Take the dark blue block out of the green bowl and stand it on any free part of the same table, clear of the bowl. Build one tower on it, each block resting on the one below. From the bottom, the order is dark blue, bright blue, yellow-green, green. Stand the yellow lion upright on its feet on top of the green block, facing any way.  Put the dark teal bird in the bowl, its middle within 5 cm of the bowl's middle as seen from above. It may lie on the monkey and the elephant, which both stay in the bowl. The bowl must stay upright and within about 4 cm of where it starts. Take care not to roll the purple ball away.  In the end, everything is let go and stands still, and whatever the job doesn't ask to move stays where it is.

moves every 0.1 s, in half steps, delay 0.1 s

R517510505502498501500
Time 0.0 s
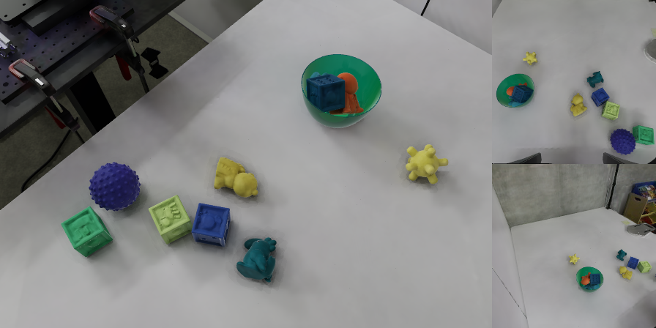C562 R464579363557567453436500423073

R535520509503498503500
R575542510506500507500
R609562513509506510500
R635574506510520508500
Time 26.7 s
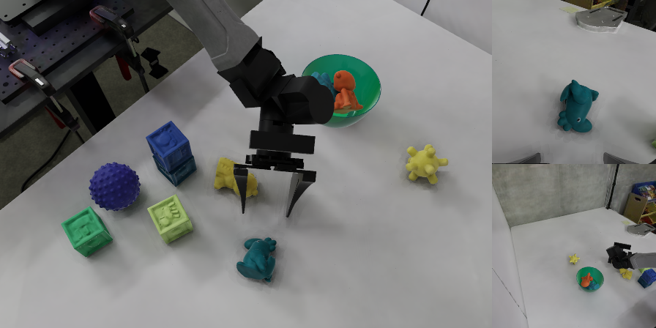C562 R507663313490544411401491507074

R498476473483514489500
R501478481488510491500
R500484485494506493500
R499488487496506494500
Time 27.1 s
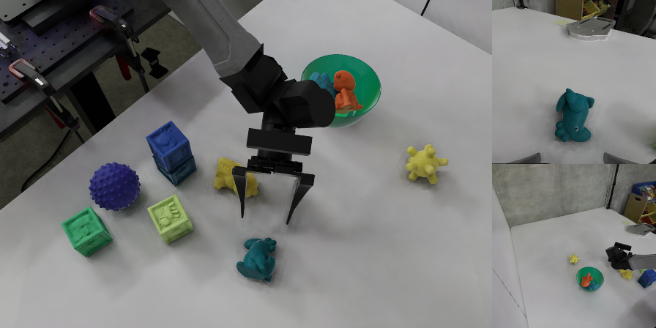C562 R507662310486538409401495513074

R500490489496504494500
R500490489497504497500
R498496493
R498496493
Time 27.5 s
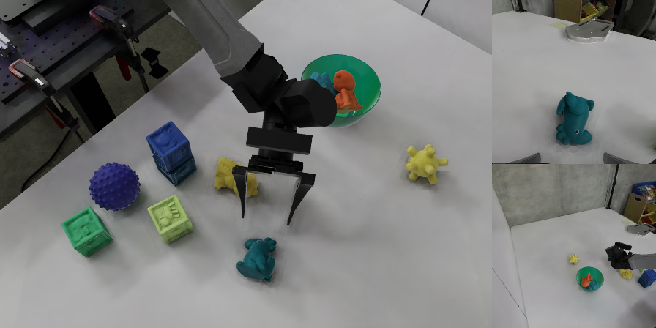C562 R508660310486537408401497514074

R497502497
R494504500
R497504501
R499504502
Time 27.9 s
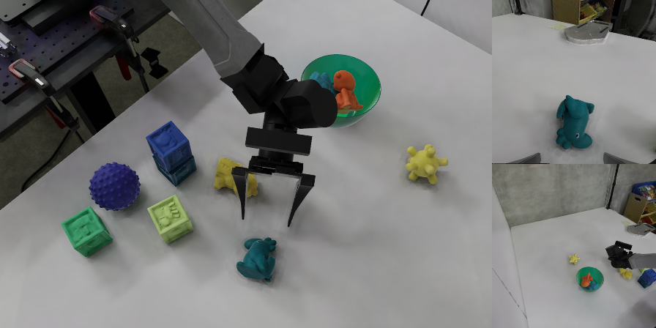C562 R508660309485537408401498515074

hold
hold
hold
hold
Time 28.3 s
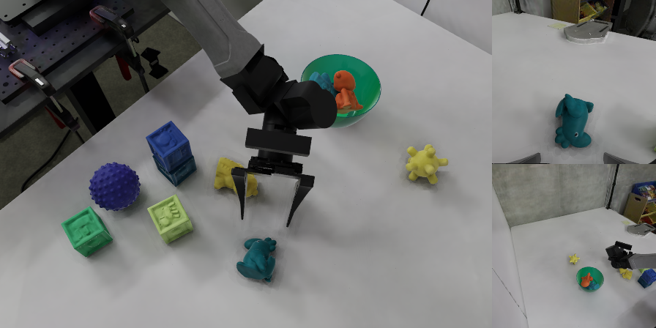C562 R507660309485537408401497515074

hold
R499506480499502497500
R498512461497504497500
R493520441497504497500
R483524433500504500500
R482524441
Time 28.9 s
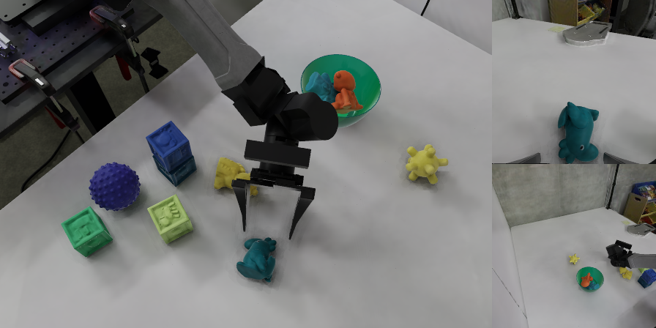C562 R508662303483535408402501519074

R489522451
R501516470505492504500
R508512486506490507500
R510506495506490507500
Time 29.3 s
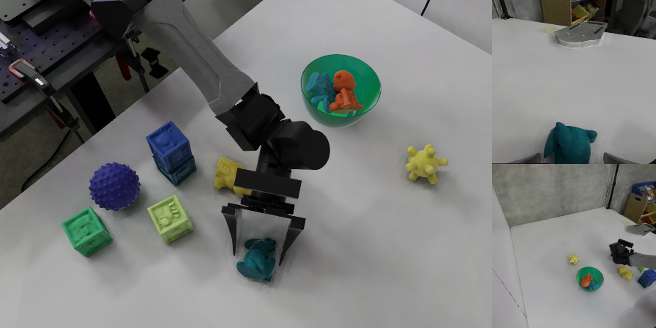C562 R504665294480535409402500521074

R511504500505492504500
R508502501504492501500
R506504500504494501500
R506504502504494501500
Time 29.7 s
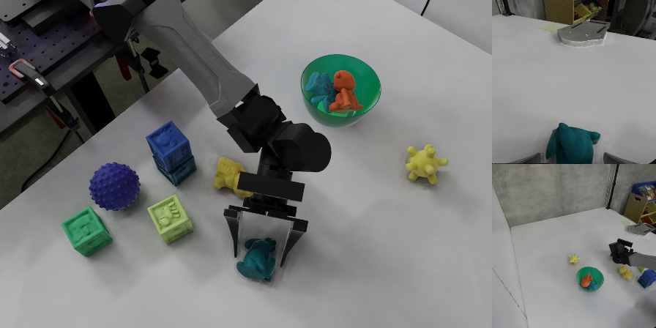C562 R505665294481536409402499520074

R506504502504494501500
R504504501504496501500
hold
hold
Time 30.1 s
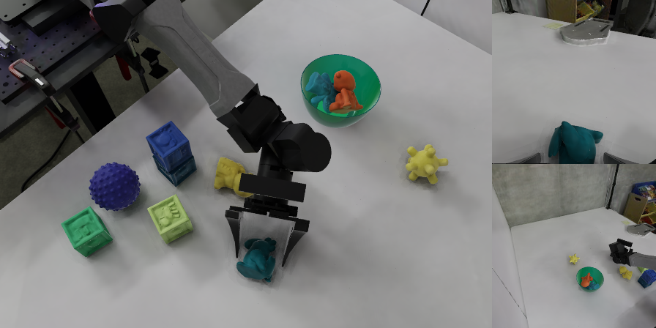C562 R505666294483537409402498518074

hold
hold
hold
R501498498498500499460
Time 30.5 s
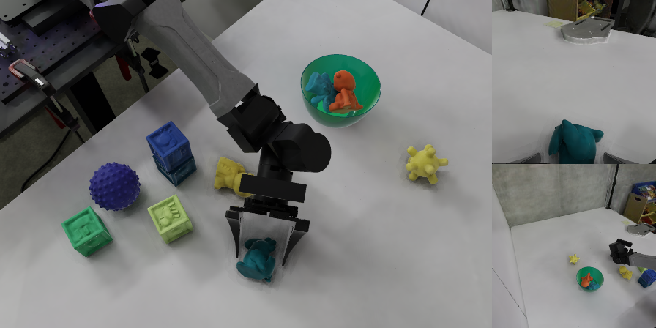C562 R505666294483538409402498517074

R501500498498500499460
R498502499500500500460
R498502499500500500469
R498502499500500500471
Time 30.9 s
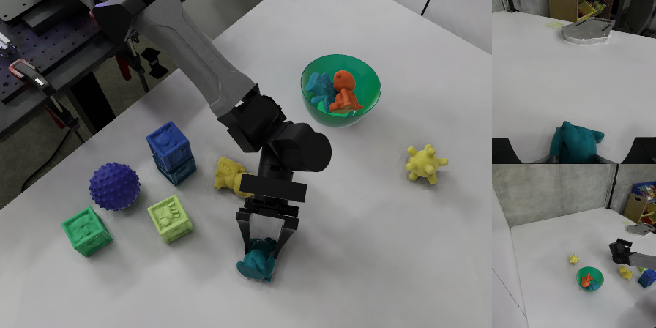C562 R506666294483537409402498517039

R497502501500500500471
R499502502500500500471
R506450496497500497490
R517394490493500491490
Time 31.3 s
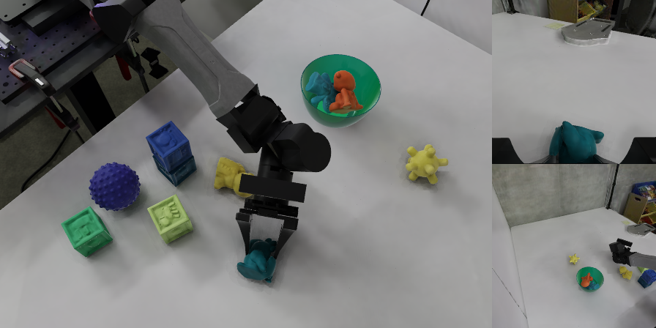C562 R506666294484537409402499517039

R526370515494496493490
R542346536495494491490
R563334570496488488490
R583336606498484484490
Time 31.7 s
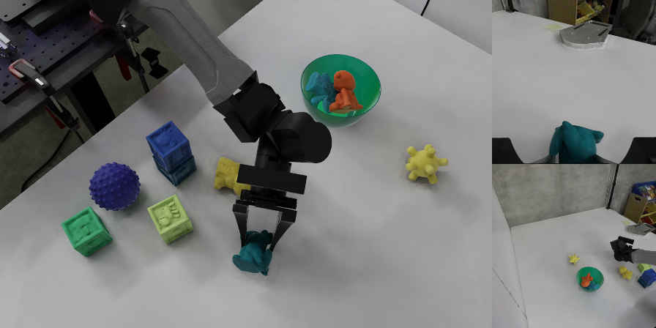C562 R504658296483539409401495516038

R595356634502480484490
R595376645507478481490
R587392644510478480490
R581400639514480480490
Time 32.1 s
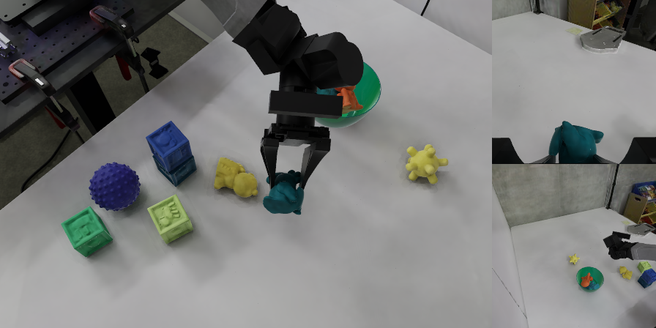C562 R517642317494543410400494504038

R578406640514480480490
R587406644516478476490
R593438651517478479490
R594466655520478482490
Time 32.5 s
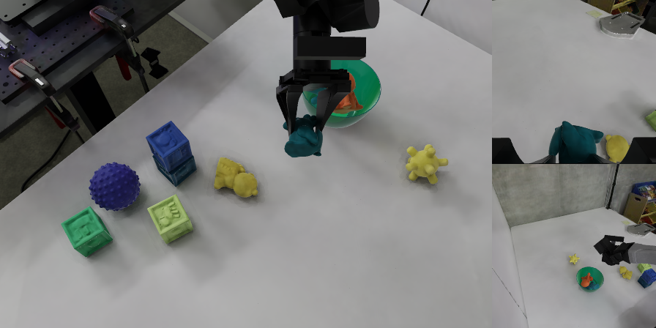C562 R525638341503554416401491491038

R588480647518482481490
R579504639519486486490
R542546607517492496490
R515570577514498501490
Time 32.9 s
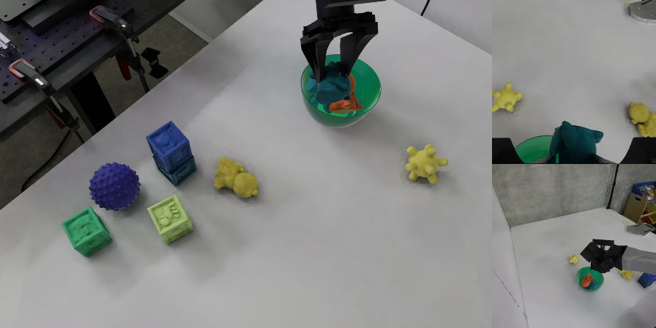C562 R537635364514561422402495479038

R500564543510502502490
R502548522505504498490
R511526511504504491490
R515516506500502489490
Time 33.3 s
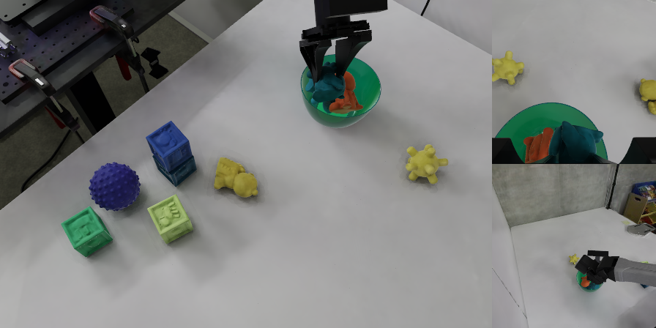C562 R537645371513565426403494477038

R506514507500502494490
R499510508
R499504508
R502502507
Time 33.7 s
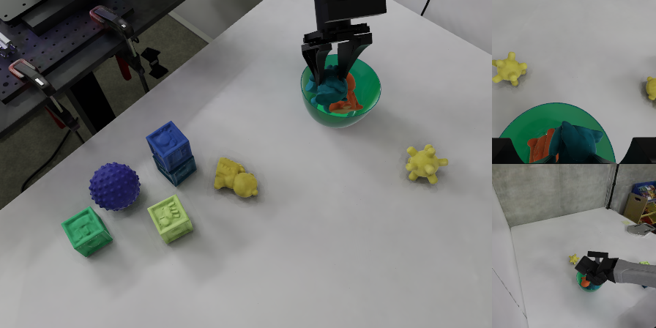C562 R538647371515565425403496477038

R502502507
R502500505
hold
hold
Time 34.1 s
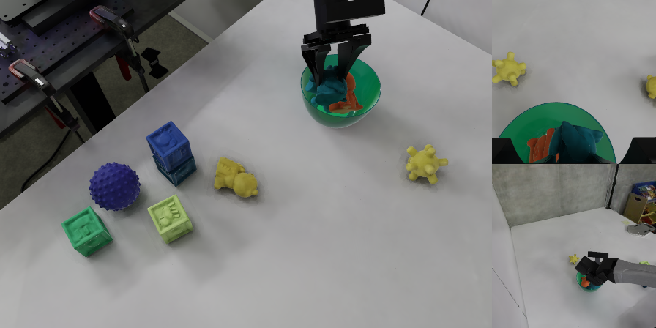C562 R538648371515565425402497478038

hold
R499510504501500503490
R496520505
R497524503
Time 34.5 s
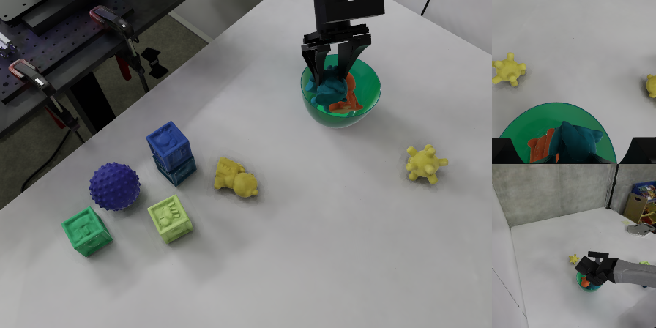C562 R538648371515565425402498479038

R497524503
R499522504
R499520504
R499516504501498503523
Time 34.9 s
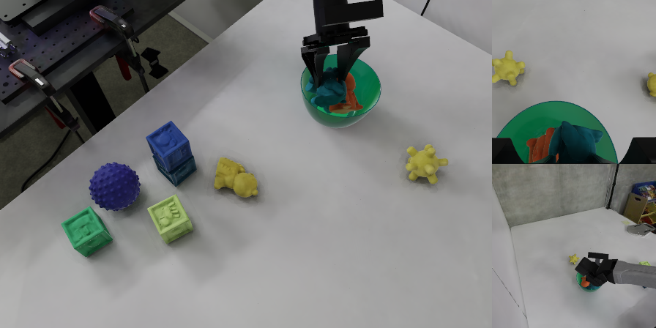C562 R538650371514565426402498479038

R501508503501498503523
R503504503500498500521
R503502503
R501502503
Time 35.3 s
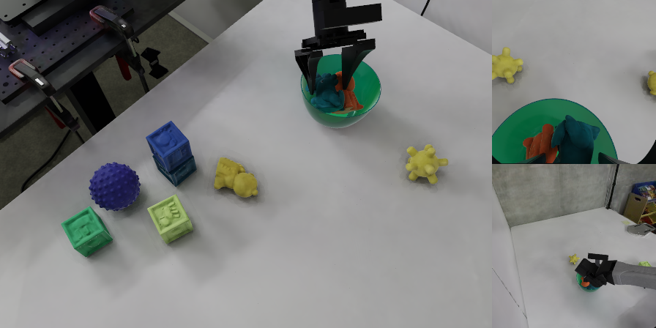C562 R538651371514565426402497479061

R500504504
R499504504
R499504504
R513446501498498493500
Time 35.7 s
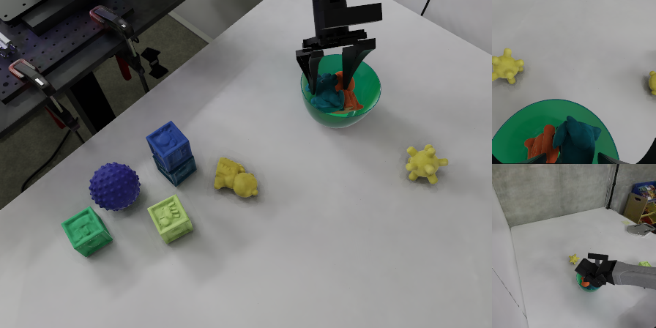C562 R538651371514565426402498479060

R527384496497500481500
R516346487497500481500
R511306477498500478500
R470298450502500484513
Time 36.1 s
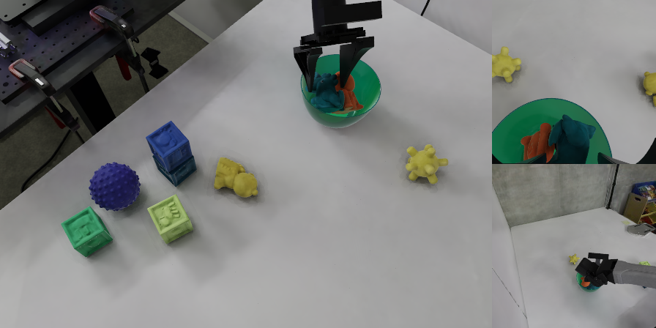C562 R537647371513566426402496479060

R425316428506500491513
R385364394511500500507
R373406375514498503500
R372442377517490507500
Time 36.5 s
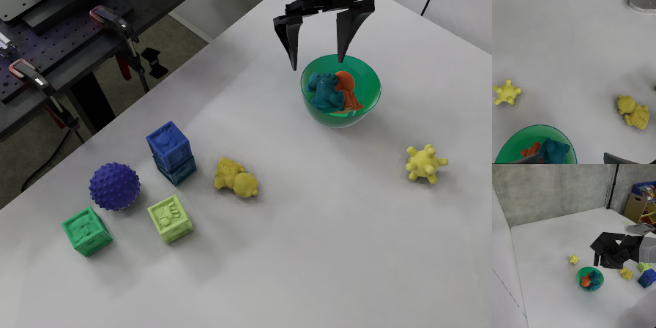C562 R526624361515568429402500479074

R379456388519484505500
R386462397522478504500
R392462397521474502500
R392488397524472505500
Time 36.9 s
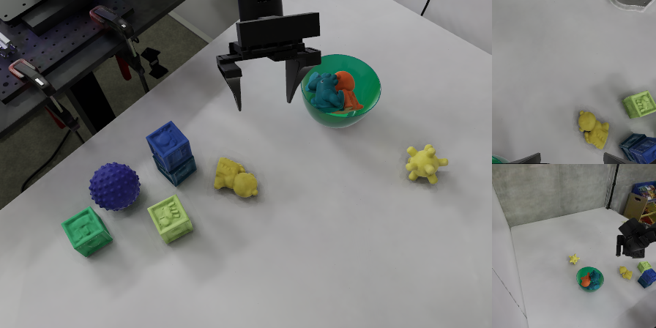C562 R504623340512577438403497477074

R389516400527472508500
R389538407529470509500
R389558411531470510500
R396576420530470512500
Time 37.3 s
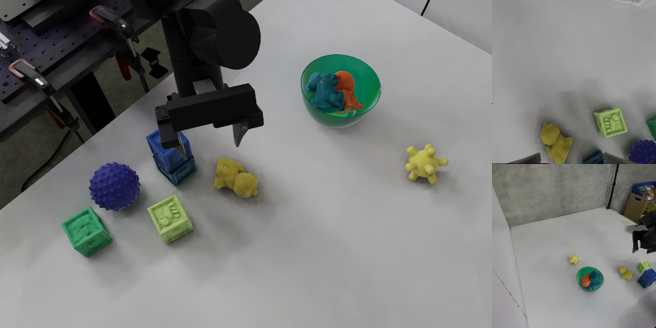C562 R484627322513586450405497469074

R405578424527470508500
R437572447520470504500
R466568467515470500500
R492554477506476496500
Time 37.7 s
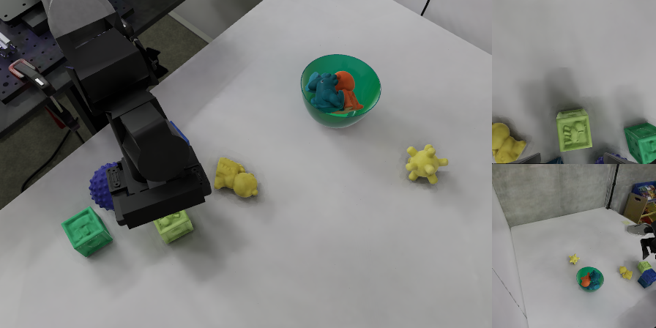C562 R466643312511594468409497460074

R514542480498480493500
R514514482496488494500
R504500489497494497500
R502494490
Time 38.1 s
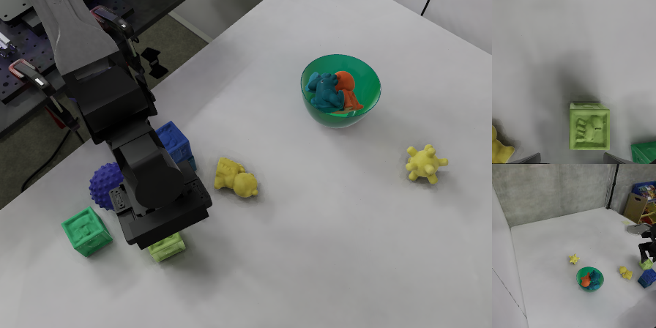C562 R467651311515594471412499452074

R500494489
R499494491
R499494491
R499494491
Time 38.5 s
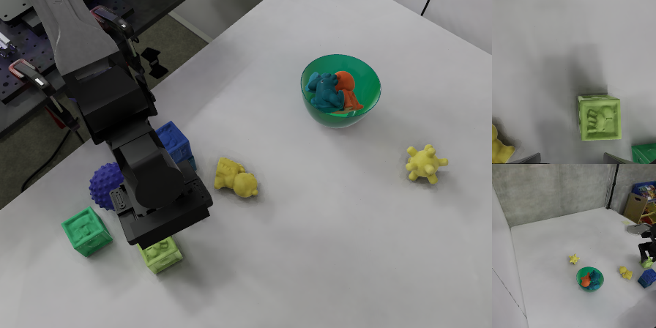C562 R467651311516594471413499451074

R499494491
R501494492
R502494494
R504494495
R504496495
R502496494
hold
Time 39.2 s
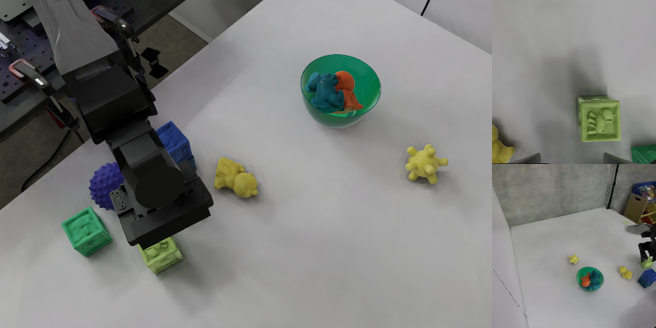C562 R467651310517594470413499450074

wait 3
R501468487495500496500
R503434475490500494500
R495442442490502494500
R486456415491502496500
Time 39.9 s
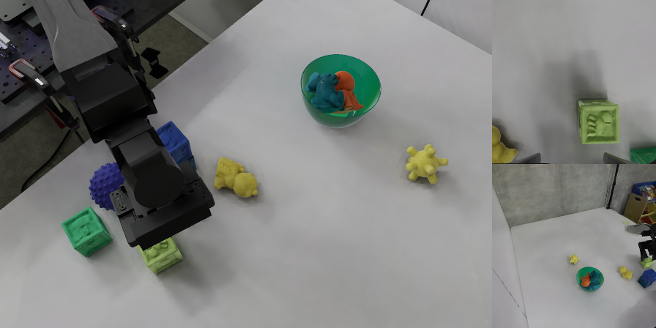C562 R468648308518593469413500450074

R477482418496502499500
R465522452507498505500
R470554495513496510500
R484560513510494506500
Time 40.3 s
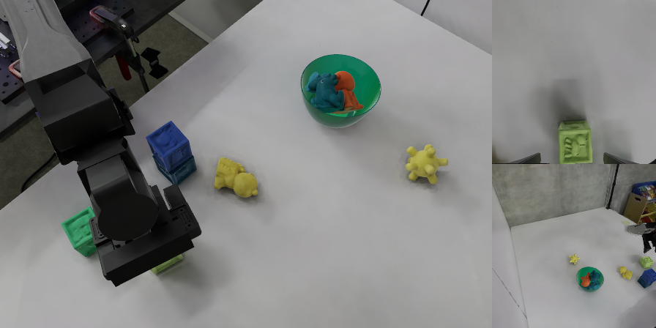C562 R465644295518592465412499452074

R492536514507496503500
R497518514506496502500
R495514513506498502500
R495514513
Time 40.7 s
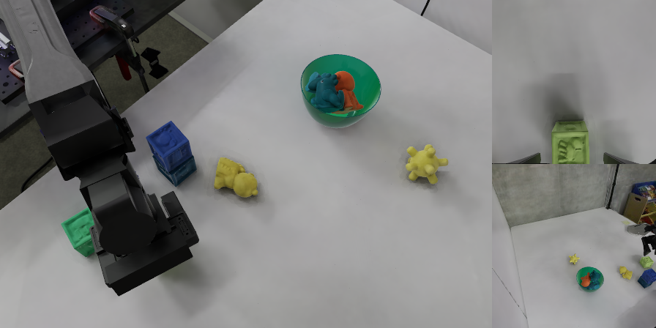C562 R464648295518593468413499451074

R495514513
R493514512
R493514512
R493514512
R496510509
R498504506
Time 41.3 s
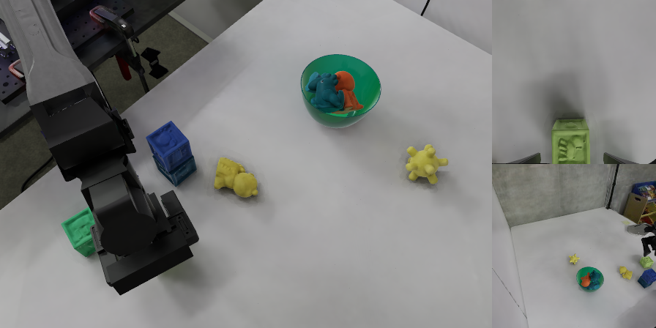C562 R463649296517594469413500450074

hold
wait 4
R500522504503498503500
R498546510505496504500
R501564509505494504500
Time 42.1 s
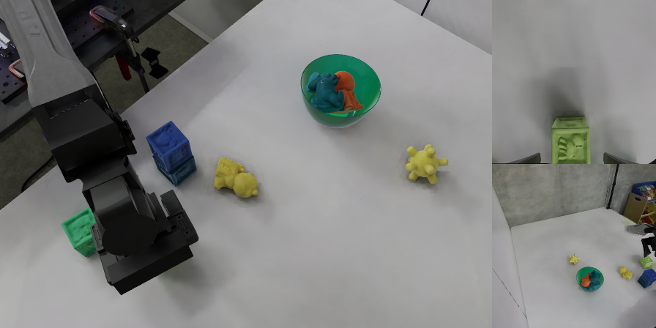C562 R463651297516594471413500450074

R504568506504494501500
R506558502502494501500
R506550500
R509530493
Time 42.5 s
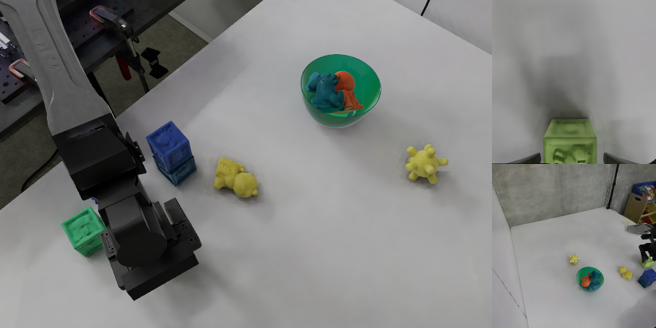C562 R462663299515596475415500448074

R511514489494498498500
R512502485494498498500
R513490484493498495500
R512488485494498498500
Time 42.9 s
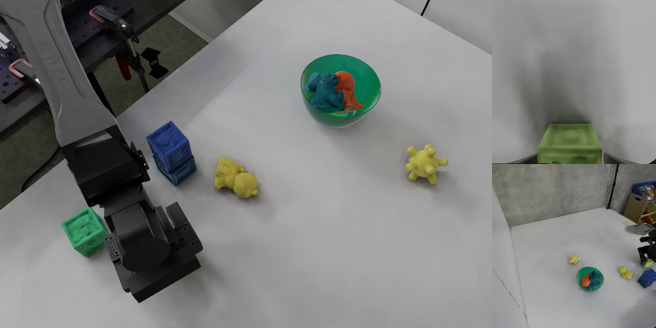C562 R462666299515596475415500448074

R512488485494498498500
R512488485493498497500
R513486484493500497500
R512486485493500497500
R511486489494500498500
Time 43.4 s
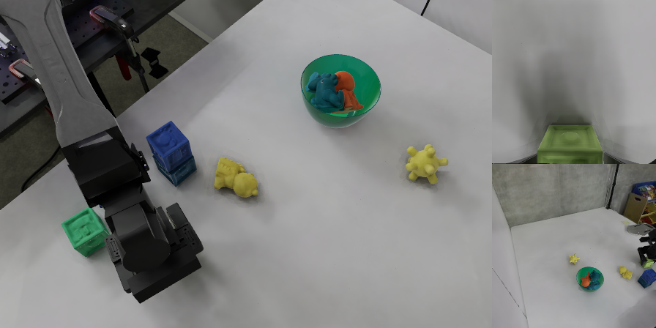C562 R462667299515596475415500447074

R507490492
R507490494
R502492494
R501494496
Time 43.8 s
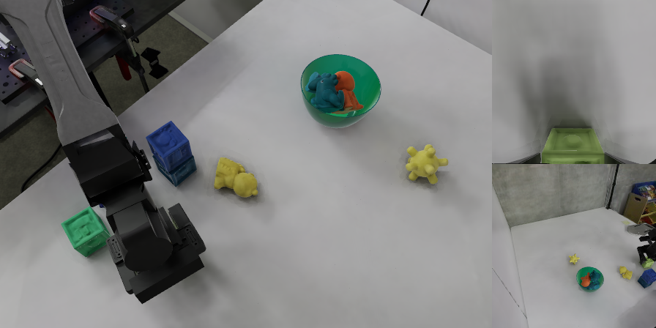C562 R463666298516595474415500447074

R500496496
R499496497
R501496498
hold
hold
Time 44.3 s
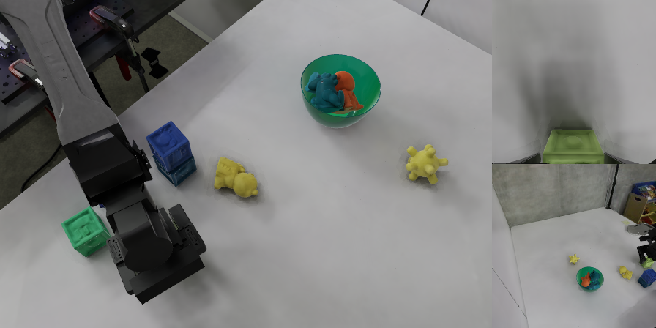C562 R464665298516595473415500447074

R500498500500500500467
R500498500500500500467
R500498500501500498482
hold
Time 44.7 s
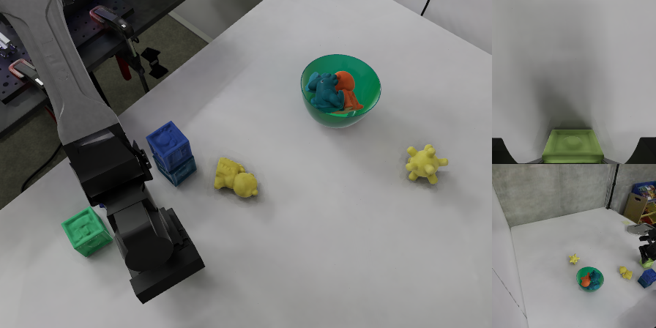C562 R464665298516595473415500447045

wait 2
R506446485493500497506
R514396471484500492500
R515350472482500491500
R518308471478498489500
